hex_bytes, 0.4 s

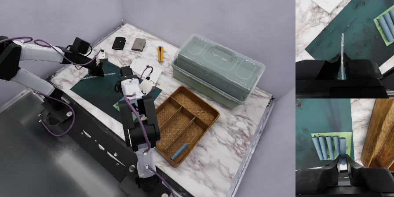R -62 774 426, 23 94 24, 73 0 -69, 17. L -264 772 641, 69 70 17, 23 1 -97, 6. Camera 831, 0 85 52, 100 0 0

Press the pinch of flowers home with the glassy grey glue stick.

7CC7EE8917F97FB7FEE1C79D7FE86A7FF7F97F3FFF
